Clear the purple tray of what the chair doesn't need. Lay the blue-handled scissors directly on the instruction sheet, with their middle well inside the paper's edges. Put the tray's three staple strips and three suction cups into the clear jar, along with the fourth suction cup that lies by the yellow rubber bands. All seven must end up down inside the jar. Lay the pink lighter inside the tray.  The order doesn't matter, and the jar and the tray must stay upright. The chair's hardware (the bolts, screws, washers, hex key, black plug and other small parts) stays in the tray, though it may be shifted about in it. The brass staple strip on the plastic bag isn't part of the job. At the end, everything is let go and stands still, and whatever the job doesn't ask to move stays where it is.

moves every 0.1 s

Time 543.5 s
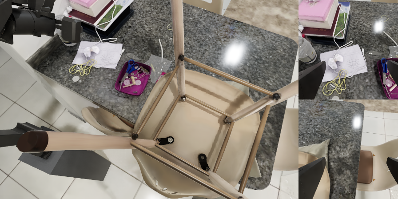C563 R624596296526565571594500465086 L442596370529563572593499463086

L503503501499501500500
L513510505495502502500
L526519508491504504500
L538529509487506505500
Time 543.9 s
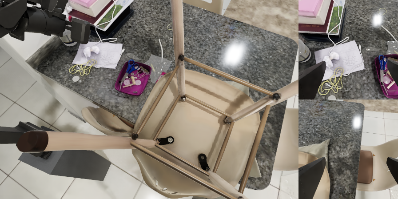C563 R624596296526565571594500465086 L449602372529571565592499460086

L546538508485507507500
L554546505483508510500
L556551500483508512500
L555553493485508513500
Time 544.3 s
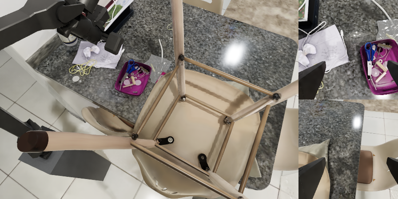C563 R624596296526565571594500465086 L470621372523587544586502450086

L550551488487508512500
L543546486489507512500
L531536488492506509500
L518522492496503506500
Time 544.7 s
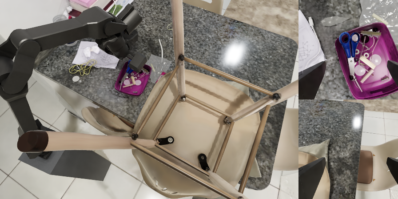C563 R624596296526565571594500465086 L484638367513595529581508441086

L508508497
L502500499
hold
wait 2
L500507501503497501500
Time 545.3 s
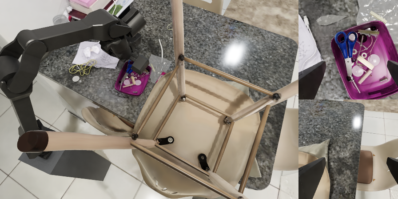C563 R624596296526565571594500465086 L485640366511595529581509441086

L496525502509491504500
L492537501515486506500
L492532500514487505500
L496514500507493502500
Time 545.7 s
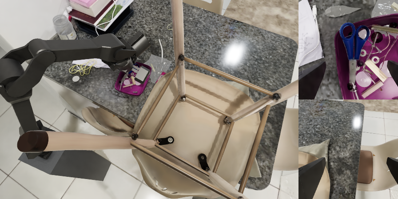C563 R624596296526565571594500465086 L483651367499589546587523457086

hold
hold
hold
hold
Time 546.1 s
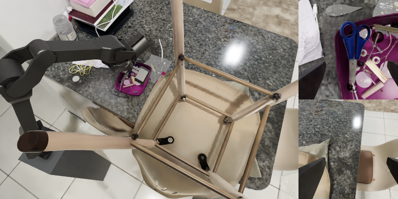C563 R624596296526565571594500465086 L483651366499589546588523458086

L500501501500501500460
L501502502500501500460
L500504502500501501466
L501504502500500500488
